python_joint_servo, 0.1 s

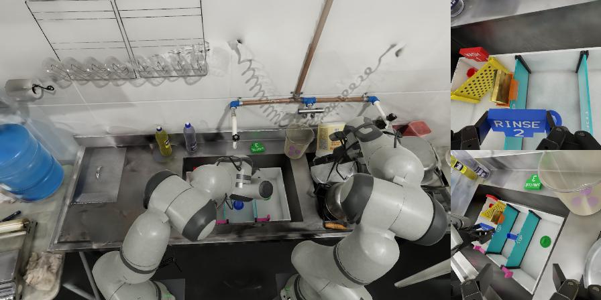R joints -50 7 21 -128 41 118 -76, 497 -421 204, 19 60 -78, 41 -77 -49, 80. L joints -48 35 3 -115 57 143 -97, 487 -66 17, 47 27 -84, 9 -96 -26, 72. Camera -122 16 1250, 56 -3 -83, -5 -100 0
right.servo_j([-0.871, 0.127, 0.371, -2.227, 0.718, 2.052, -1.331])
right.gripper.move(0.080)
left.servo_j([-0.831, 0.617, 0.046, -2.002, 1.003, 2.503, -1.699])
left.gripper.move(0.072)

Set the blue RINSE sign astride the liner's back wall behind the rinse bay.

right.gripper.move(0.081)
left.servo_j([-0.893, 0.665, 0.146, -1.965, 1.154, 2.594, -1.849])
left.gripper.move(0.032)
